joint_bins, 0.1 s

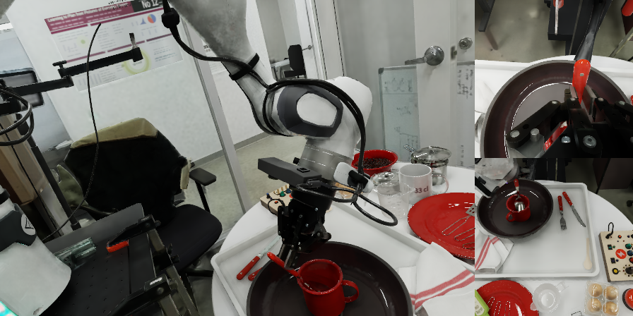R joints 7 53 -16 -106 8 119 -15, 412 -89 169, -64 -2 -77, -3 100 0, 15. Camera 240 -475 551, 31 88 -35, 87 -41 -27

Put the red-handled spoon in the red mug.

128 130 128 129 128 129 128 1
